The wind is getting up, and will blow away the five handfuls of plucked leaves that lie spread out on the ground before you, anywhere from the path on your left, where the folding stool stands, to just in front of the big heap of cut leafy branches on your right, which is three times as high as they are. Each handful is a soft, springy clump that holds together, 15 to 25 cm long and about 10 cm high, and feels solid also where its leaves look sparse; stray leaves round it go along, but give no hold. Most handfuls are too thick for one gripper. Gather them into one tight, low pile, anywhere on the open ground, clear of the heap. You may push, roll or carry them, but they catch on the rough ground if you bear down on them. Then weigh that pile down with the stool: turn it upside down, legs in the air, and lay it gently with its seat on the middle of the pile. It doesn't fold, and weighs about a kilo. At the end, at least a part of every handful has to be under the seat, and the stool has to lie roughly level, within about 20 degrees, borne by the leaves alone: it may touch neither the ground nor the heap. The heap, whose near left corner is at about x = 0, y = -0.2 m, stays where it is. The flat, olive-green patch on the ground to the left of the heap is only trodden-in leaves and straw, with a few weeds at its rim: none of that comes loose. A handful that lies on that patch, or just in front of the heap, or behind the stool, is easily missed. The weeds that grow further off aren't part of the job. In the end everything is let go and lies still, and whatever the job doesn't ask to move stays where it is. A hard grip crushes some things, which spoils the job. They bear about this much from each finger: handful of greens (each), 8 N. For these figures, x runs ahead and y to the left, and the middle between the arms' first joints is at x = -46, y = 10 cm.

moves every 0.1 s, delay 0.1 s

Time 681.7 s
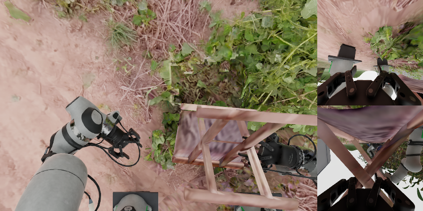C588 R566656218403490521478505403055e619561143 L470709200556553437575499566076e454576177

R503529474501495505490
R503532475501496505490
R502527478501496505490
R502532480501497505490
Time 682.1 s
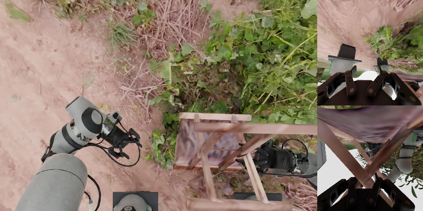C588 R567665211402490517482506402055e622564153 L470709200556553437575499566076e454576177

R501537483501498505490
R501530486501499505490
R500535489500499505490
R500536491500498505490
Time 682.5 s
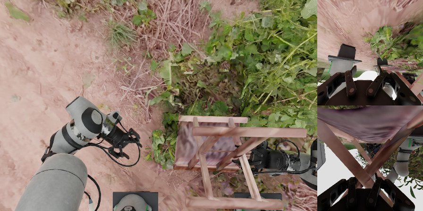C588 R568676208402490517482506402055e624569165 L470709200556553437575499566076e454576177

R499529492501498505490
R498524491501498505490
R496520490501497506490
R494513489501497506490
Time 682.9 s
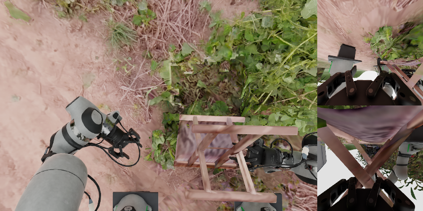C588 R569686209402490518482506402055e627576176 L470709200556553437575499566076e454576177

R493509489501497505490
R494508489502498505490
R494508489502498504490
R494510488502498503490
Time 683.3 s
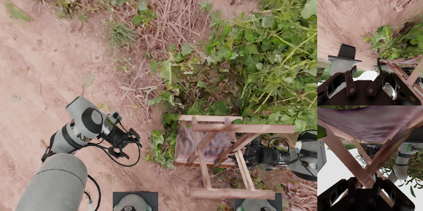C588 R569689209402488517482504402055e628581181 L470709200556553437575499566076e454576177

R493513487502498502490
R493515487502498502490
R492517487502498502490
R492519486502498501490
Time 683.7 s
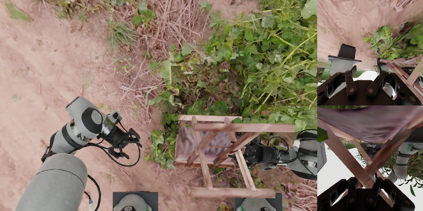C588 R570690210402486517482504402055e628582183 L470709200556553437575499566076e454576177

R491521486
R490519485
R489520484502498500490
R489522484502497500490
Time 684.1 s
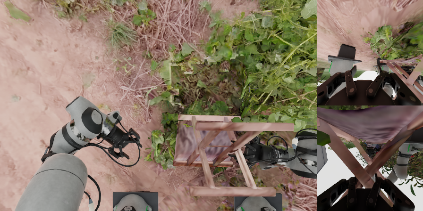C588 R570691210403485518482504402055e629584185 L470709200556553437575499566076e454576177

R489521484502497499490
R489521484502497499490
R488520484502497498490
R488520483502497498490
